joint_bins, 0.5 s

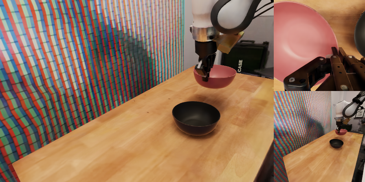R joints 36 14 -28 -131 -9 143 10, 534 48 157, 4 -20 -98, -12 97 -20, 3. Camera 185 682 450, 70 -56 -43, -65 -75 -9

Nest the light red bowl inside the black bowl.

141 128 136 131 128 121 149 0
